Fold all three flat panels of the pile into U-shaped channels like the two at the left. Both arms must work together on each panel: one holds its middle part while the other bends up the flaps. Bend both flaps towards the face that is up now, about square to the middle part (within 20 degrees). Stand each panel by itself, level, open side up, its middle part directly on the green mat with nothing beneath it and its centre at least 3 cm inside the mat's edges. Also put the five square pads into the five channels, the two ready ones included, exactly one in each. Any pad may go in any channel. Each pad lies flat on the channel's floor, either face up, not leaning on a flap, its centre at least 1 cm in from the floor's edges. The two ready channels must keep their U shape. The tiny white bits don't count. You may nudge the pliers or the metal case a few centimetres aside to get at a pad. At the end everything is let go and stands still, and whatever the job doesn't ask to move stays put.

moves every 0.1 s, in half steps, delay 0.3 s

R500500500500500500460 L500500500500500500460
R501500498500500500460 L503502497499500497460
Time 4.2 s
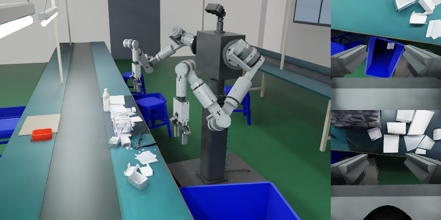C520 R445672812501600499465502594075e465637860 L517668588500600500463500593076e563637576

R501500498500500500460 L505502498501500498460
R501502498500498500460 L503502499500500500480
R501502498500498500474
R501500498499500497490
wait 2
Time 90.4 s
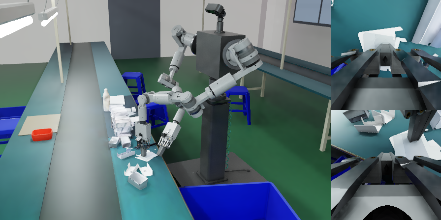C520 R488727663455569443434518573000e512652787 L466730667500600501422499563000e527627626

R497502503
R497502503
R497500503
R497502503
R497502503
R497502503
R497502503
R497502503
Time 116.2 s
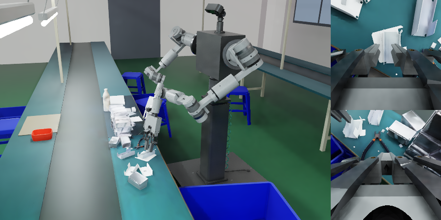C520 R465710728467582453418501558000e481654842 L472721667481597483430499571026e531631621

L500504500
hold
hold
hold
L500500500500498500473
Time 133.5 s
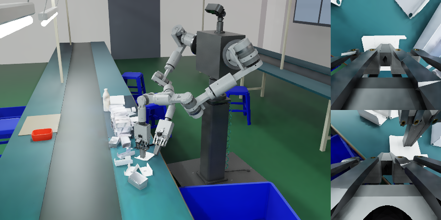C520 R483727667468577444415502552000e500650790 L464730664499600501414499551000e528627624

R494492504 L508514495
R497496501 L510516495
L504504501
hold
hold
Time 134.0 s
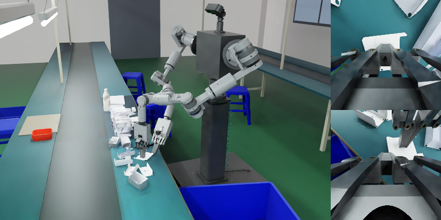C520 R481725668467577445415501552000e498651791 L464730664499600501414498552000e528627624

R512500502499486502500
R522502504499474502500
R511512504500486500500
R501518503
R490510503
R482504508
R485498507
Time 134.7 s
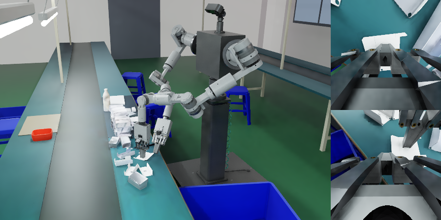C520 R483726669473577442409500543000e495651795 L464730664499600501415498552000e528627624

R487494506
R487490506
R487492506
R487492508
R485490507
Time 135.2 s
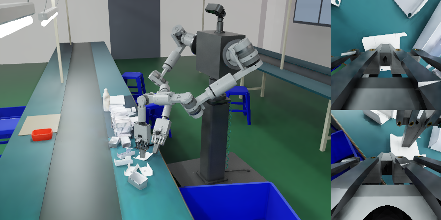C520 R482726669474576441409501542000e494651796 L464730664499600501414498552000e528627624

R490494505
R497498503
R508498496
R515498493
R518488498
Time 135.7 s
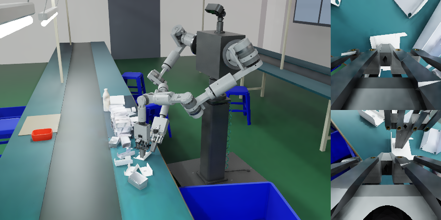C520 R478724671473577442409500542000e491651797 L464730664498600501414498552000e528627624

R519478505
R518464519
R517452530
R508472520
R501496504
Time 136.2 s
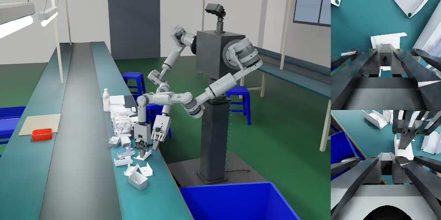C520 R483720672473577442409500542000e492651797 L464730664498600501414498552000e528627624

hold
hold
hold
hold
R500488500e492496499
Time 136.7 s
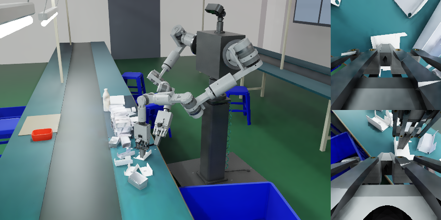C520 R484715675473577442409500542000e491652800 L464730664498600501414498552000e528627624

R500470500e481488495
R498468499e479486494
R498484499e488494498
hold
hold
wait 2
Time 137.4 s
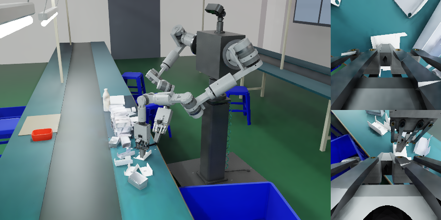C520 R484710675473576442409500542000e488650799 L464730664498600501414498552000e528627624

R484510503e497502508
R446536508501498498500e490504522
R402562518501498496500e484508537
R373572533e484508543
R378562539498502499500e485508541
R414540531e490504528
R465516513e497502509
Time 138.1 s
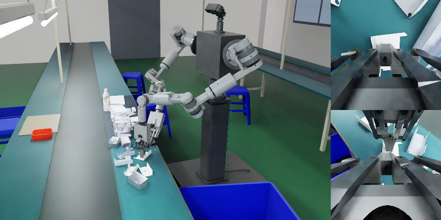C520 R469719677475577442409501541000e486651803 L464730664498600501414498552000e528627624

R496502501
hold
hold
hold
hold
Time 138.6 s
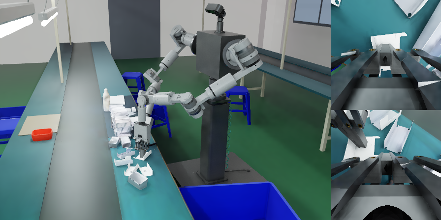C520 R454727683474577442409501542000e484652809 L464730664498600501414498552000e528627624

R502502501
R504504501499502502500
R504504499
R504504499
hold
R502502501
R500504500
R500504500
R499504502
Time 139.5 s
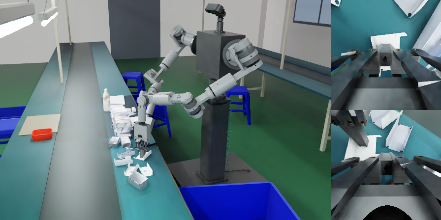C520 R455727682473576441409501542000e485653809 L464730664498600501414498552000e528627624

hold
R500504500
hold
hold
hold
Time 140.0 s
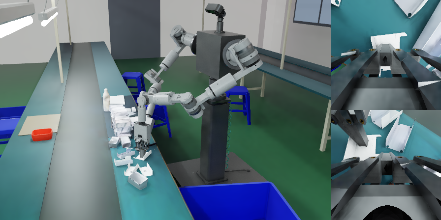C520 R455728682473576441410501543000e485653809 L464730664498600501414498552000e528627624

hold
hold
R500502500
hold
R500502500
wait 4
R505500498
R510500497
R505500498
R505500498
R508500496
R508500496
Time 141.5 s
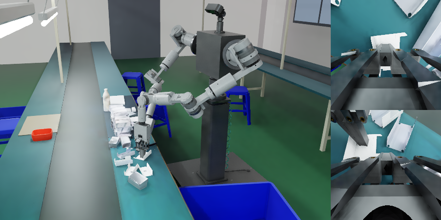C520 R455729682473576441409500543000e486653809 L464730664498600501414498552000e528627624

R508498496
R510496497
R510494497
R508492496
R508492496
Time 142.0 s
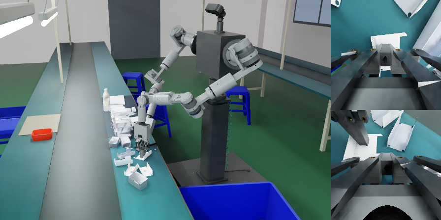C520 R456728682472577442410499543000e487653808 L464730664499600501415498553000e528627624

R508490495
R508490496
R508490496
R508494496
R505498498
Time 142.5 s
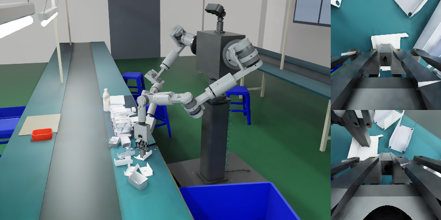C520 R457726682472577442410499543000e487653808 L465730664499600500415499553000e528627624

R503500497
R503500497
R505500498
R505500498
R503500497
R503500497
R505500498
R505500498
R492500504501504498500
R483502511501508498500
R481502510500506500500
R490510505
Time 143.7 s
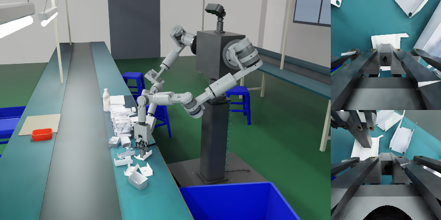C520 R457725682472577442410499543000e487653808 L465730664499600500415499553000e528627624

R500518500
R510512497
R518504492
R516498491
R513494494
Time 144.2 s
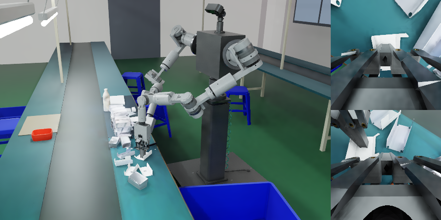C520 R456727682471577443411500546000e487653808 L465730664499600500415499552000e528627624

R513492494
R511492493
R513490492
R515490493
R507494498
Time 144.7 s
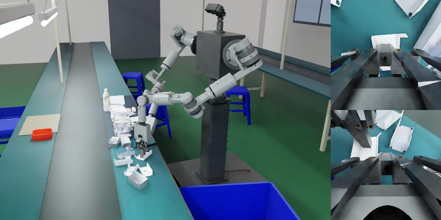C520 R458726681470577444411499546000e489653806 L465730664499600500415499552000e528627624

R500498500
R492498504
R484498509
R486488514
R493480519
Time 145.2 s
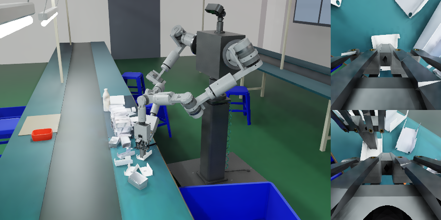C520 R462724680471577443411500546000e489653806 L465730664499600500415499552000e528627624

R503466527500500500524
R511454534500500500524
R506472519500502500520
R500496506
hold
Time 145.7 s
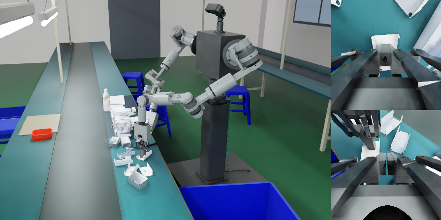C520 R461717684471577443411500546011e487654810 L465730664499600500415499552000e528627624

hold
hold
L501462498
L501424498
L499448497500500500524
L498480499500500500524
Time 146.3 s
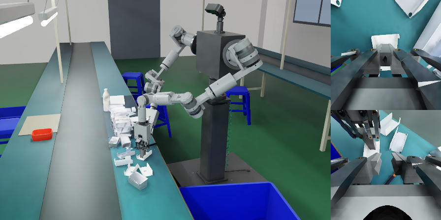C520 R461715686471577443411500546023e487654812 L465729664499600501415499552000e527627624

L500494500500500500520
hold
hold
hold
R495500502502498501500e497498501
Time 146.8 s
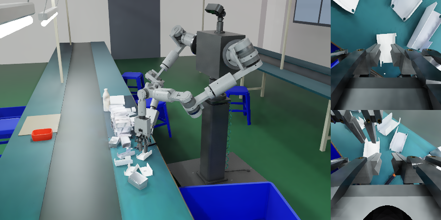C520 R461715686471577443411500546023e486654812 L465721664499600501415499552023e526624620

R482504508508496503500e493494495
R466508517515494505500e488490487
R453510525521492507500e482484481
R445510533527490508500e477478475
R443506541531486507500e475474470
R442502547535482504500e471470468
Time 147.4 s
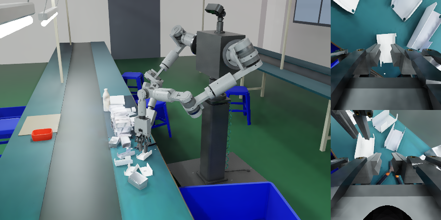C520 R456717689470580449410493543023e485652810 L465721664499600501415499552023e526624620

R449498552536480500500e470466466
R460490551535476498500e470464466
R469484550532474493500e472462466
R480476550532474488500e472460464
R492470546528472487500e474458467
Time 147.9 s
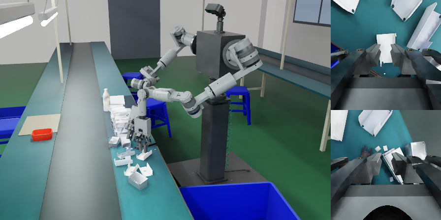C520 R441719703473592472405479521023e477644801 L465721664499600501415499552023e526624620

R501466539523472485500e477460470
R507466534519474483500e480462474
R511468527514476484500e484466475
R511470521512480485500e489472479
R512476515509486488500e491478484
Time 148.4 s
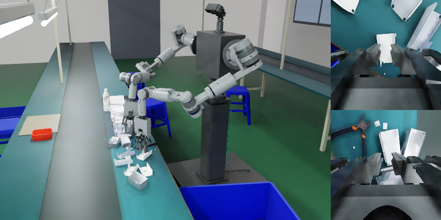C520 R438712716489599493401489489023e471634793 L465721664499600501415499552023e526624620

R508484507505492493500e495488492
R503494503e499496497
hold
hold
hold
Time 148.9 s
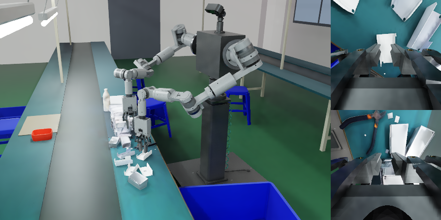C520 R440706720500600500403500475023e468629789 L465721664499600501415499552023e526624620

hold
R501532498e506508502
R501590498e515516501
R501598503e515518501
R501546503e508510503
R501508498
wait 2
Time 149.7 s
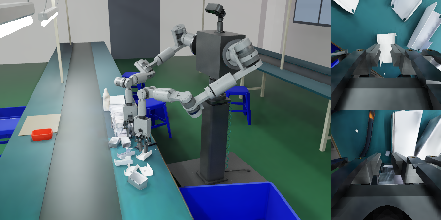C520 R440721721501600501403501475023e470631789 L465721664499600501415499552023e526624620

hold
R509496503e500508511
R528488510e499518525
R534486512e499520527
R516496508e499512515
hold
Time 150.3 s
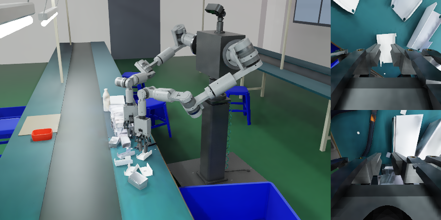C520 R443720720500600500403500474023e470631789 L465721664499600501415499552023e526624620

hold
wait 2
R500518500e504506501
R500554500e511510498
R499560504e513510498
R502528501e506506500
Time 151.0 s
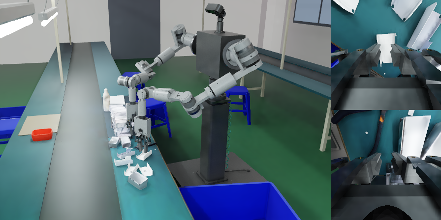C520 R446719721500600500403500474023e471633792 L465721664499600501415499552023e526624620

R500504500
hold
hold
hold
R500502500
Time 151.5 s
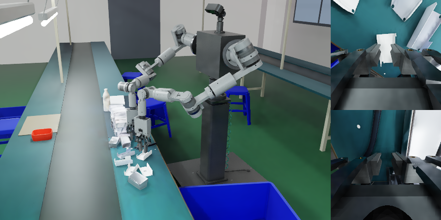C520 R446728722501600501403501475023e472635791 L465721664499600501415499552023e526624620

R500504500
R500506500
hold
R500502500
R500504500
Re511508498
R498502499e512508496
R498502499
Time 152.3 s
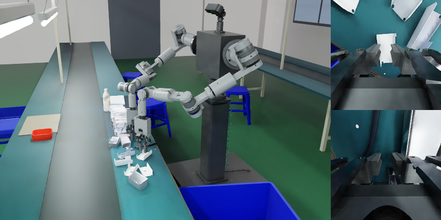C520 R445729722500600500403501475023e473635791 L465721664499600501415499552023e526624620

R496500499
R496500499
R496500499
R496500499
R496500499
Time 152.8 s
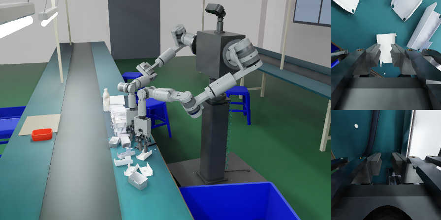C520 R445729722501600501403501475023e474635790 L465721664499600501415499552023e526624620

R496500499
R496500499e510504497
R496500499e510504495
R496502499
R496502501
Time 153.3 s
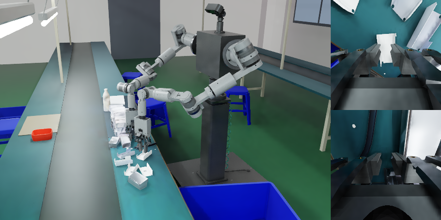C520 R444729721501600500403501474023e474634790 L465721664499600501415499552023e526624620

R496500499
hold
R496500499
R494500498
R496500499
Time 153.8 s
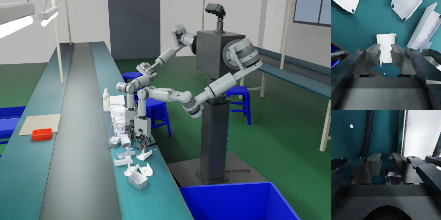C520 R443729721501600501403501475023e475634788 L465721664499600501415499552023e526624620

R496500499
R494500498
R494500498e508502496
Re510506497
R497500501
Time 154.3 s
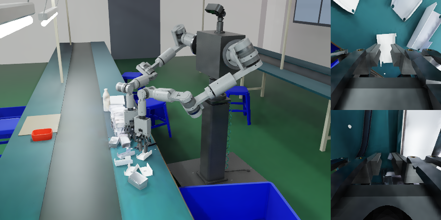C520 R442729721501600501403501474023e474633788 L465721664499600501415499552023e526624620

R496502501
R496502499
R496500499
R494500498
R494500498
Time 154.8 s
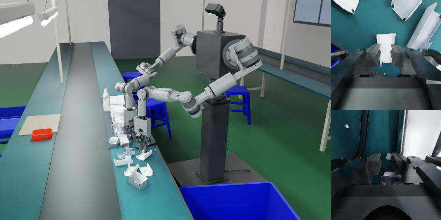C520 R441729721501600501403501475023e475633786 L465721664499600501415499552023e526624620

hold
hold
hold
hold
hold
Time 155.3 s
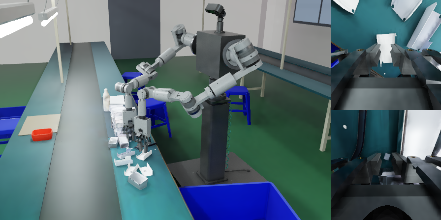C520 R440729720501600501403501475023e475632786 L465721664499600501415499552023e526624620

R498502499
R497504501
hold
R500504500
R500504500
R499504502
R500504500
R498504499
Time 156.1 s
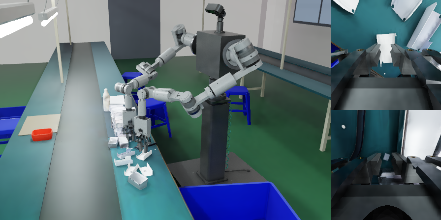C520 R440730720501600500403501475023e475632785 L465721664499600501415499552023e526624620

hold
hold
hold
hold
R500502500499500502495
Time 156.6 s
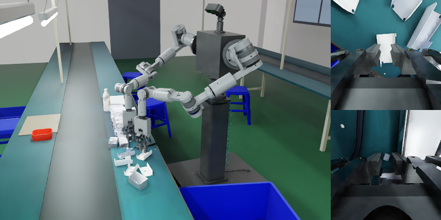C520 R440730720501600500403501475023e475632785 L465721664499600501415499552023e526624620

R500502500500500500495
R499502502500500500493
R500500500500500500493
R502502501500500500493
R499500497499500502495
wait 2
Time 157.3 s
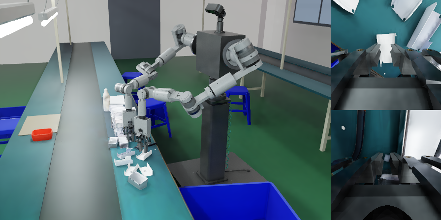C520 R440730719501600500403501474014e475632785 L465721664499600501415499552023e526624620

hold
R500500500500502500507
hold
R501486496
R502472494
R504456484
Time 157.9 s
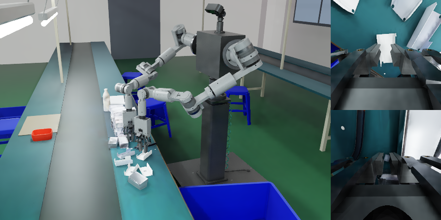C520 R440730719501600500403501475013e475632785 L465721664499600501415499552023e526624620

R507444475
R504464482
R502492494
hold
hold
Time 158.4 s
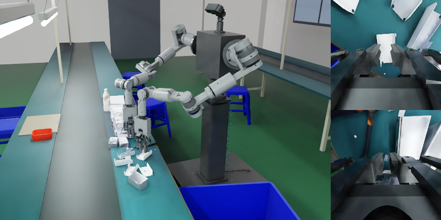C520 R440721717500600500403500475013e474630784 L465721664499600501415499552023e526624620

hold
L501500496500504500500e502502494
L506502483502512501500e510508478
L514506467501522503500e521516454
L521506448500530506500e533522433
L528502434501536509500e546524415
L535498421500542511500e558524404
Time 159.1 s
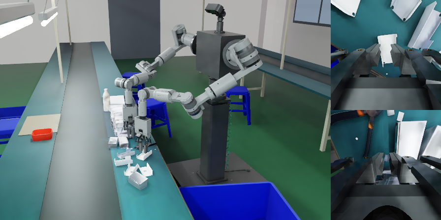C520 R441721716500600500403500475013e474629783 L466721662499600501419498558023e528626616

L541490415498546512500e566520400
L547482413495548513500e572512401
L549474411493548514500e578504403
L552466415490548516500e580498408
L551462423488544515500e579490418
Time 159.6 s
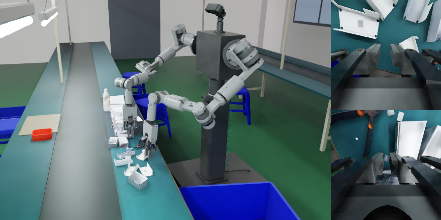C520 R441721716500600500403500475012e474629783 L475719644489599503449492586023e542631593

L547460434489540513500e569486432
L540462449490534509500e558484445
L531470462491524507500e542486460
L518482479496514505500e526490475
L507494492e512496491
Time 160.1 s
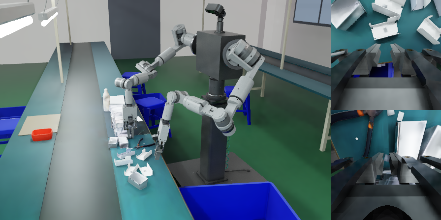C520 R441721716500600500403500475012e474629783 L487709624477597502492496600023e561629572

hold
hold
hold
hold
R498472499e490496505
